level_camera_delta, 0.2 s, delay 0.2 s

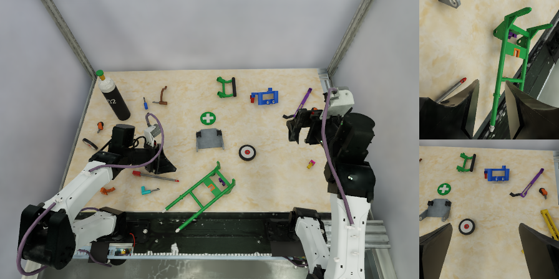R 249 617 405, -17 32 93, 98 10 14, 88. L -168 826 362, 81 53 25, 56 -61 -56, 35. Camera 946, -3 87 49, 100 4 0

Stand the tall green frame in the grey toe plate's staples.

R500500500500500500500 L537531483493516490499
